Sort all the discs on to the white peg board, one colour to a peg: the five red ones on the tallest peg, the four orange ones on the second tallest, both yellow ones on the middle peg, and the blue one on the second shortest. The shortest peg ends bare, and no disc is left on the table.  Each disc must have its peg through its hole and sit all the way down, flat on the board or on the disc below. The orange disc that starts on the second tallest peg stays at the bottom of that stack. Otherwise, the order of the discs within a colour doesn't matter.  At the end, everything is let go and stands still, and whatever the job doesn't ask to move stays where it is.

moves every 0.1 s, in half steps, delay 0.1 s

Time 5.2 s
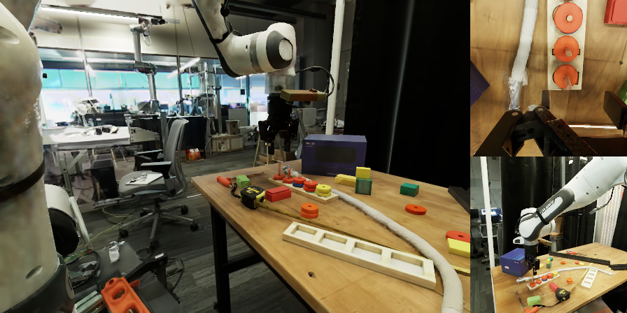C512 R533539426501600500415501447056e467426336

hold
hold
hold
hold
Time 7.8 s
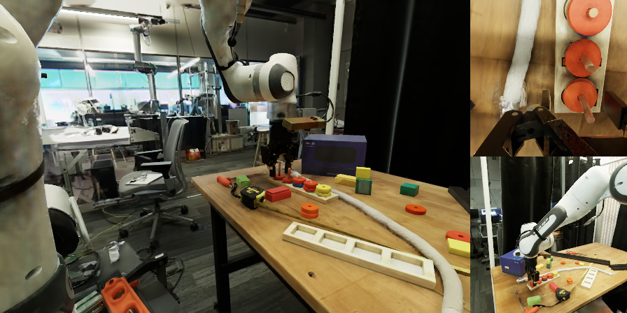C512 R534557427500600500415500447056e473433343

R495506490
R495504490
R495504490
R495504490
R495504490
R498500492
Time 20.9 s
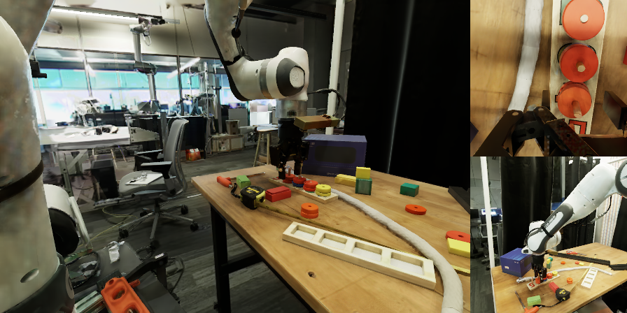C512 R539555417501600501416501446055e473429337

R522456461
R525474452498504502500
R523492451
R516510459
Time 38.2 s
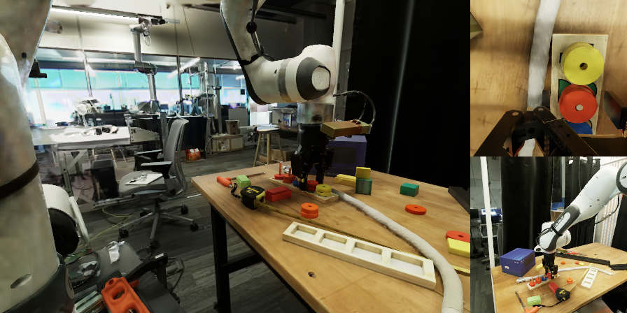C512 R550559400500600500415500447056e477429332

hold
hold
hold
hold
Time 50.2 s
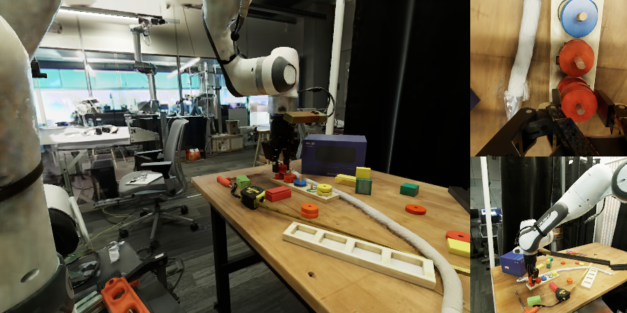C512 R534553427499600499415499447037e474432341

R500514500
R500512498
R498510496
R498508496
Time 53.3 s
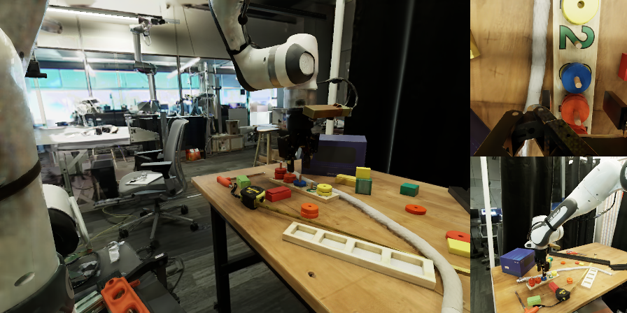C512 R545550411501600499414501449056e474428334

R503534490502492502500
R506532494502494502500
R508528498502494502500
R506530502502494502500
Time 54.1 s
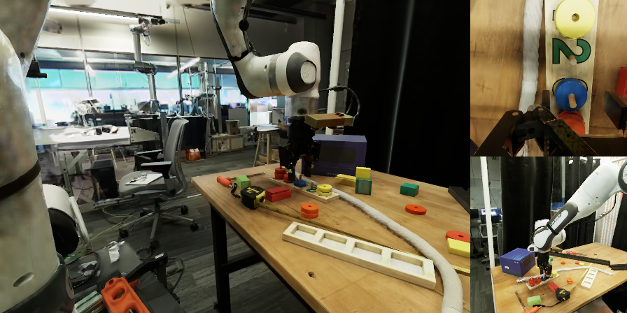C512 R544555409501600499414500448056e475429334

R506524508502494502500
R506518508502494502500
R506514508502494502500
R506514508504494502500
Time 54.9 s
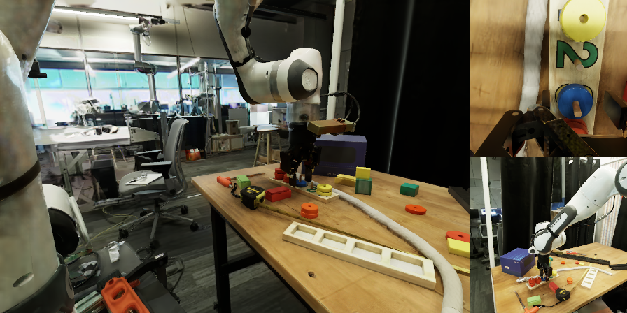C512 R545559409500600500416500446056e476430335

R500496508
R500496506
R498498504
hold
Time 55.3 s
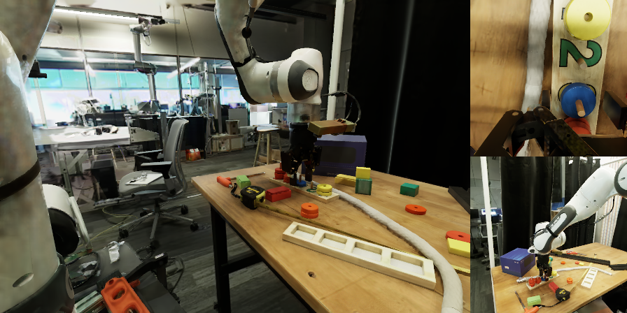C512 R546558410500600501416500446056e477430335

hold
hold
hold
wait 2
R500498498498500500460
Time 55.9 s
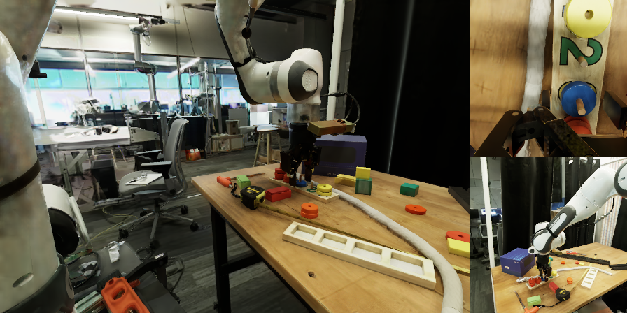C512 R545558410500600501416500446056e477430335

R500498498498500500460
R500498498498500500460
R498500498498500500460
R498500498498500500464
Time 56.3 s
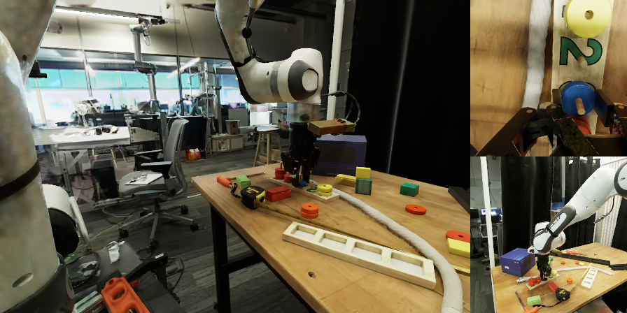C512 R545558410500600501416500446036e477430335

R498500498498500500464
R498500498498500500464
hold
hold
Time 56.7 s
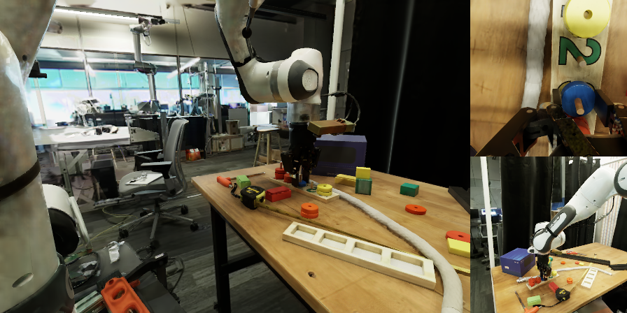C512 R545558410499600501416500446036e477430335

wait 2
R498486496
R496472492
R496452494
R496432494
R503420482
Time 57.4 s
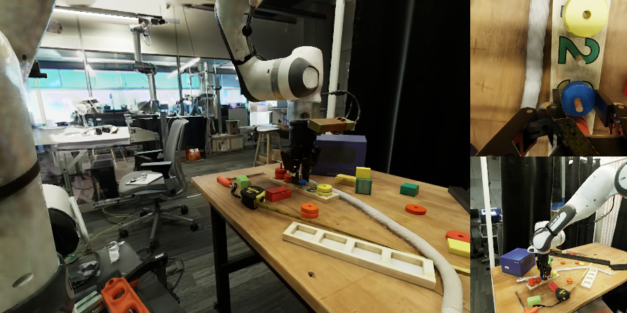C512 R545555410499600500416499446036e476429334

R508414469
R515446455
R519476449
R517502449
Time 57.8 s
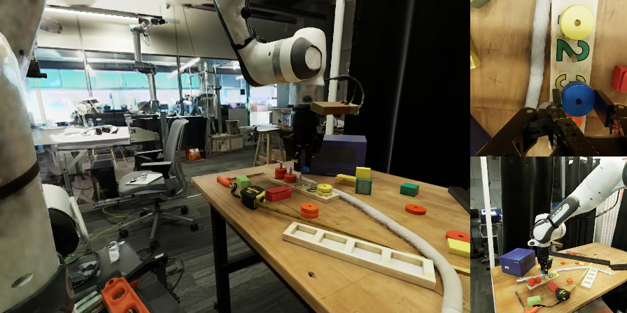C512 R547547408499600500415499447036e474427331

R511516451
R508516459
R504512472
R505512482504496496490
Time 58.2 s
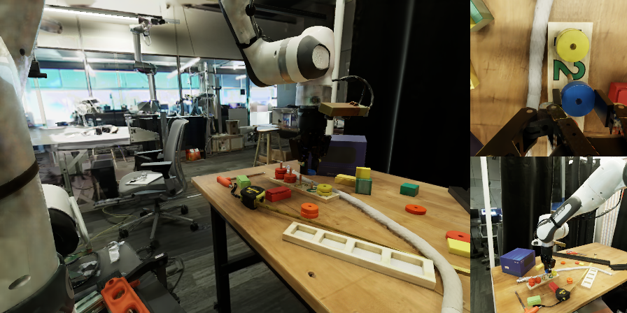C512 R549548402498600499415498447036e475426330

R503516488504496496490
R503520490504496496490
R506522492504496496490
R508522492506496494490
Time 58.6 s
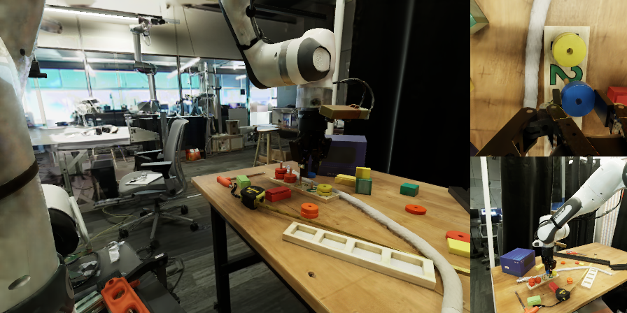C512 R549550401497600498415497447036e475427330

R508516494506496494490
R508510492506496494490
R508506492504498496490
R508504492504498496490
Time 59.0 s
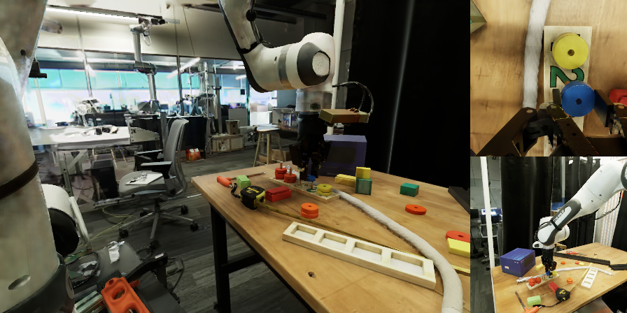C512 R549552401498600498415497447036e475427330

R508504492504498496490
R508504492504498496490
R506504494504498496490
R502502494
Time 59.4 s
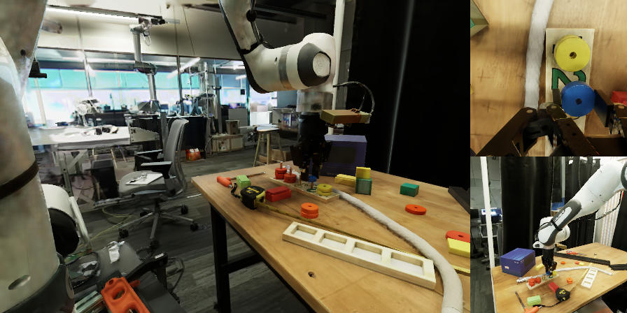C512 R550552401499600499416499447036e476427330

hold
R498494498
R498492500
R498492500
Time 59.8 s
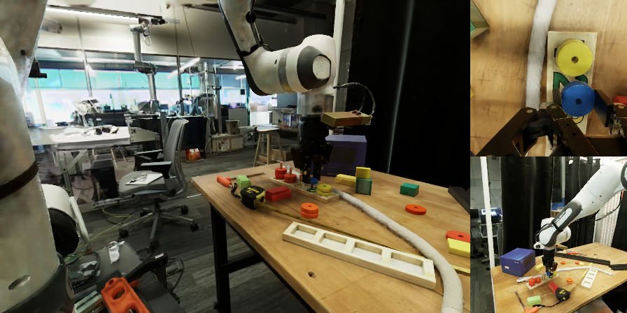C512 R550553401500600500416500446036e475427330

R496492498
R496496498
R496498498
hold
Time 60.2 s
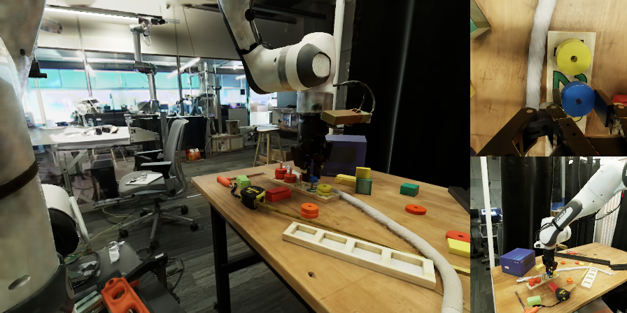C512 R550552400500600500416500446036e475427330

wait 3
R504504504
R506506508
R506506508
R506508508
R506508508
R506508508
R506508508
R506508508
R506510508
R506510508
R508508508
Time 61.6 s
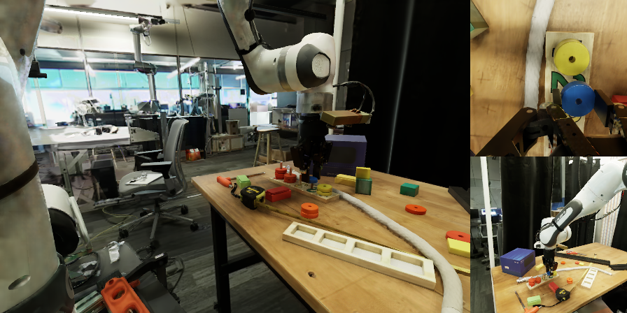C512 R550553400500600500416500446035e475427330

R508504508
R506502506
R504502502
hold
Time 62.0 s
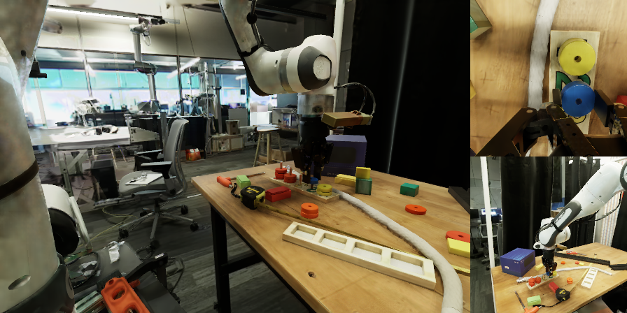C512 R551553401500600500416500446035e476427331

hold
R500500498
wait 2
R500500500
hold
R498500500
R500504500
R500508500
R500514500
R498520498
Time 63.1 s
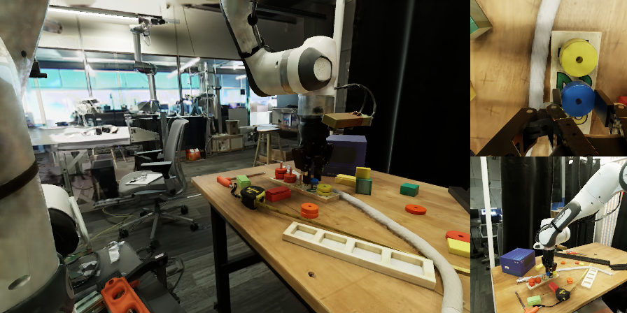C512 R551554401500600500416500446035e476428331

R498518498
R498520498
R498518496
R496518496
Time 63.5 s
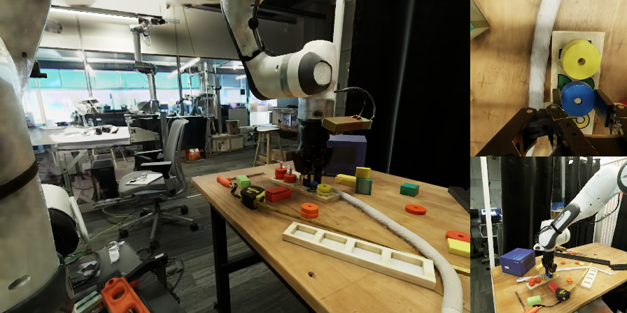C512 R551557401500600500416500446035e477429332

R496516494
R496512494
R496508494
R496504494
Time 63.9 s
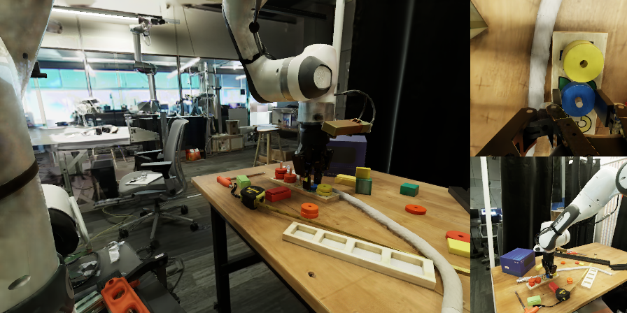C512 R551558401500600500416500446035e478429332

R496502494
R496502494
R496502494
R494502494
R494502494
R494502494
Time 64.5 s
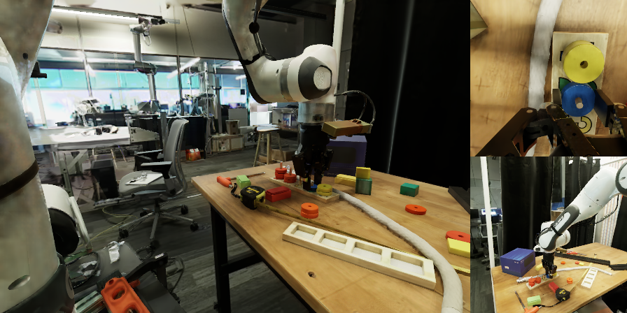C512 R551558401500600500416500446035e478429332

R494502494
R494502494
R496502494
R496502494
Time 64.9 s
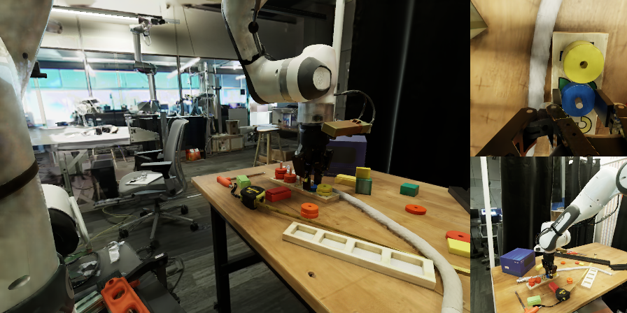C512 R551558401500600501416501446035e478429332

R496502496
R496502496
R496502496498500500521
R498502496498500500521
R498502498498500500521
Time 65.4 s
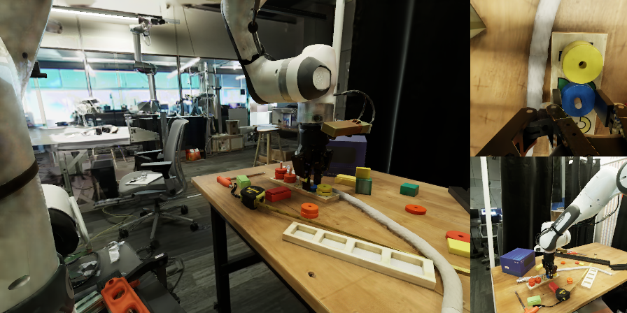C512 R550559400500600500416500446041e478429332

R500498500500500500514
R506494506500500498506
R508492508
R508492508
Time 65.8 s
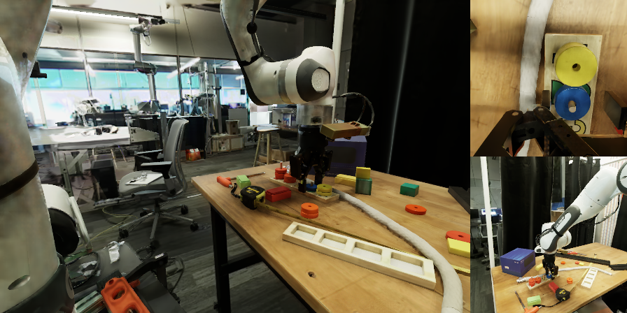C512 R549559400499600500416499446056e477429332

R508492508
R508492508
R508492508
R506494506
R504496504
R500486500
R496474498
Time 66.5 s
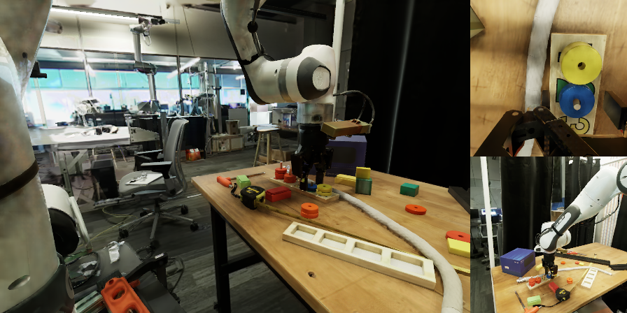C512 R550558401501600500416501446056e477429331

R509456479
R520442461
R523464451
R521488449
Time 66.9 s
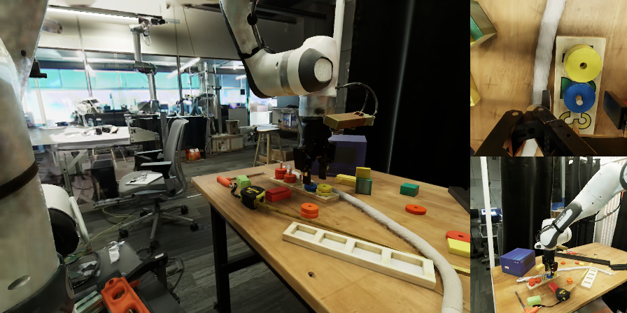C512 R554552399503600501415503447056e476427330

R512512457496498506500
R504526466496498506500
R498530472498498506500
R495526480498498506500
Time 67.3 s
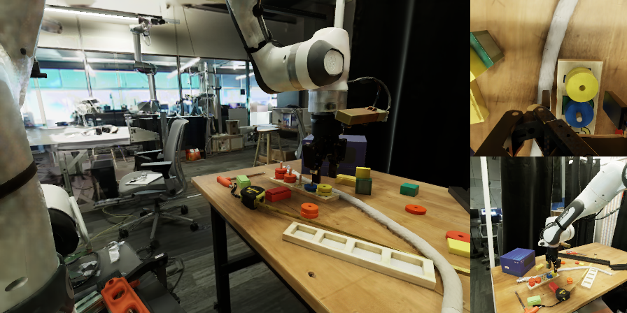C512 R557552394502600501415502447056e476426328

R495528486498496506500
R496528492
R496532494
R496534494
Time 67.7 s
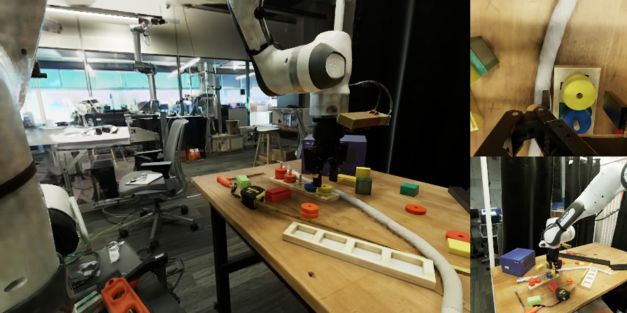C512 R557554393501600500415501447056e477427328

R498530496
R500524498
R500520498
R502516500
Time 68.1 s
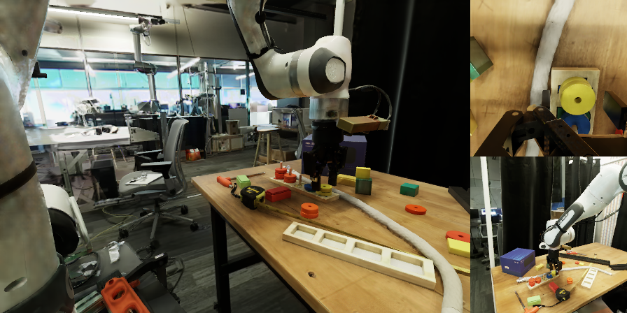C512 R556556392500600499415500447056e478428329

R502514500
R502514500
R500510500
R498506502
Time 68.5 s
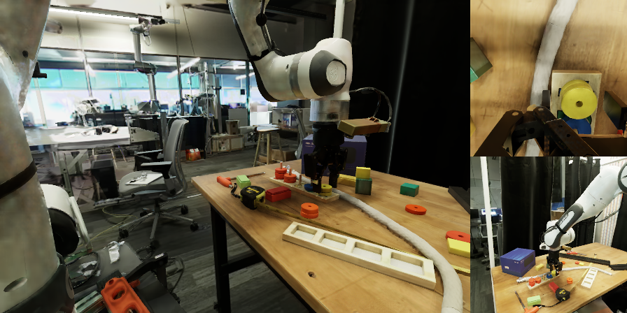C512 R556558392500600499416500446056e479428329

R498500504
R496498504
R498496504
R498496504
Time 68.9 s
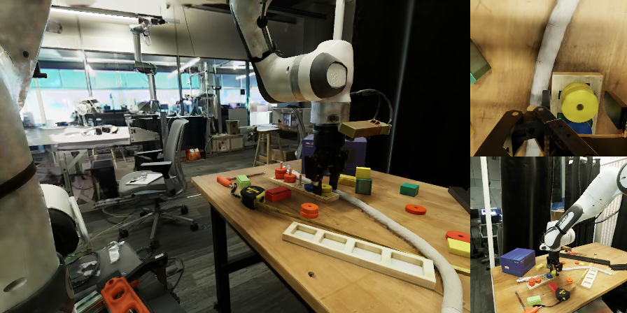C512 R556558392500600500416500446056e479429329

R498496502
hold
hold
hold
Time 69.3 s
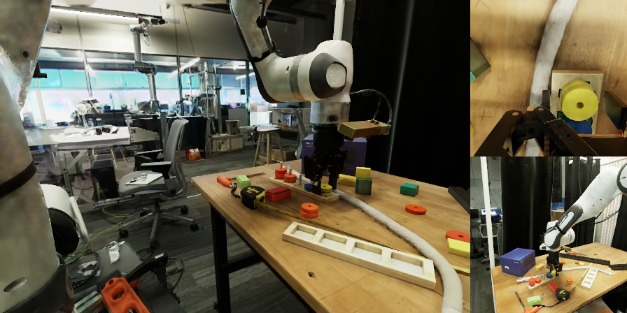C512 R556558392500600500416500446056e479429329

hold
R500498500500502500460
R500498500500500500460
R498498500500500500460
R498498498500500500460
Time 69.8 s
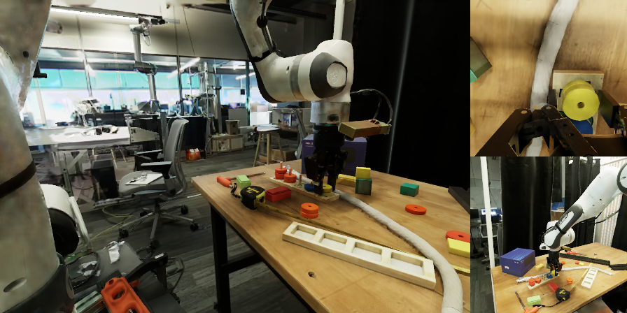C512 R556558393500600500416500446036e479429329

R498500498500500500463
R498500498500500500463
R498500498500500500463
hold
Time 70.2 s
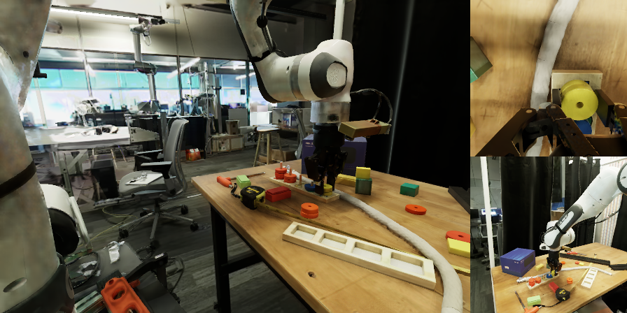C512 R556558393500600500416500446036e479428329

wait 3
R496486496
R492472492
R490446497
R484426501
R467428522
R452438543
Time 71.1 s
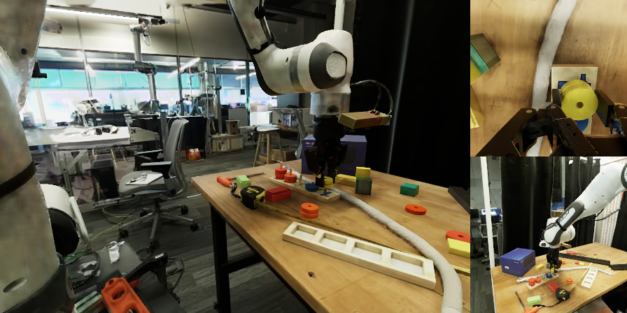C512 R556550394501600502416502445036e476426327

R445454555
R456474543496504502490
R464492540494506502490
R472504534494506502490
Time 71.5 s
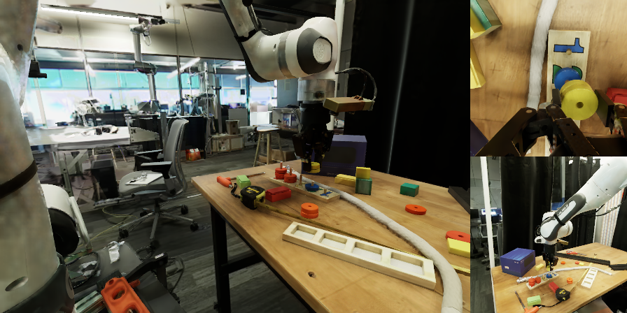C512 R549545402501600503417503444036e472424327

R476508533494506502490
R480510531494506502490
R484512529494506502490
R490514527494506502490
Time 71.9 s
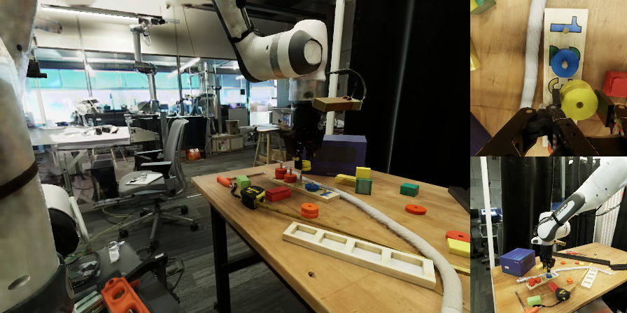C512 R545545406501600503417502445036e471424328

R495520520494506502490
R501524516494504502490
R505528512494504500490
R507528512494504500490
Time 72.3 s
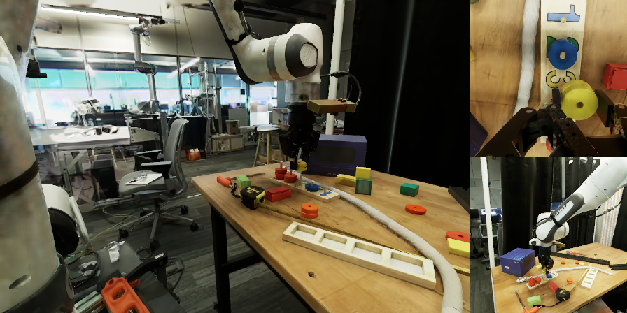C512 R543546407500600502416501445036e472424329

R507526514494504500490
R509520514496504498490
R511514513496504498490
R511512513496504498490
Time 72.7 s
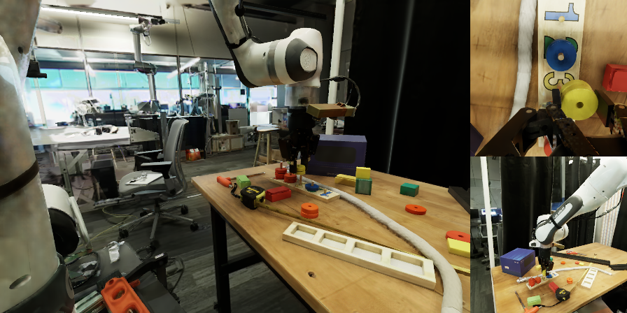C512 R543548407499600502417500445036e472425330

R511510513496504498490
R511510513496504498490
R511510509
R508508504
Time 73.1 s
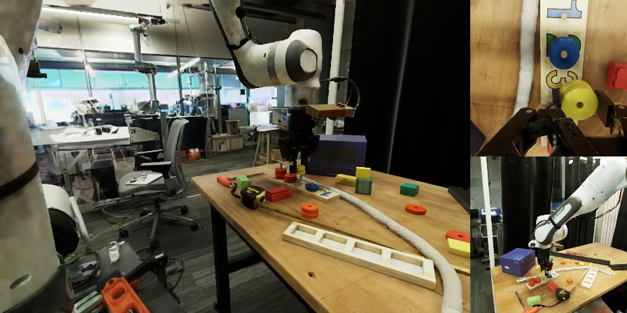C512 R543549409499600502416500446036e473426330

R506504498
R504500494
R502496494
R498494494
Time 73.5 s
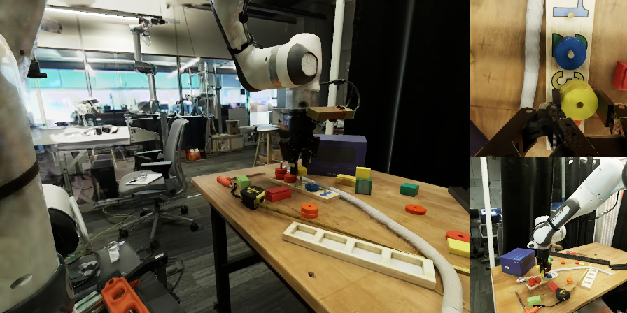C512 R545550409500600500415500447036e474427332

R496496496
R496496496
R496498496
R498498496
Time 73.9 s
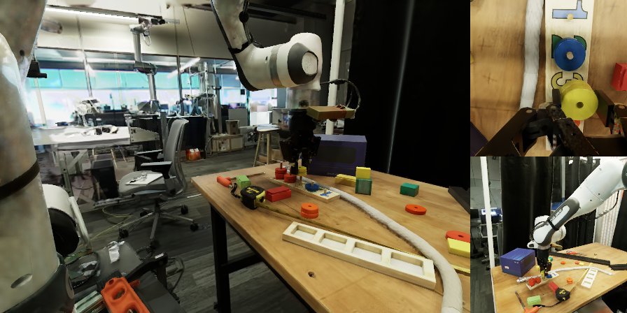C512 R545550409500600500415500447036e474427332

R498498496
R498496498
R498496498
R498498498
R498498498
R498498498
R498498498
R498498498
R498498498
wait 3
R498502498
R502504502
R506506506
R508508508
R508508508
R508508508
R508508508
R508508508
R508510508
R508510508
